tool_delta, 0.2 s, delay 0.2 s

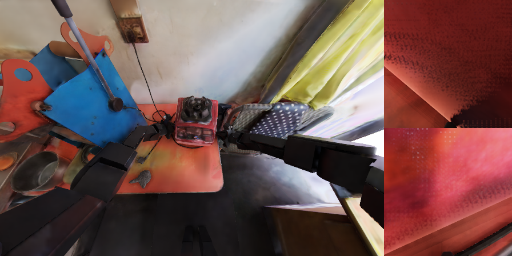R 144 636 329, -74 46 50, 56 1 83, 0. L -86 631 379, 74 44 51, 59 -6 -81, 0. Base. Camera 1381, 0 86 50, 100 0 0

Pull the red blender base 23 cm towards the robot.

R502496507500500500500 L497501504501499499500 B500500501
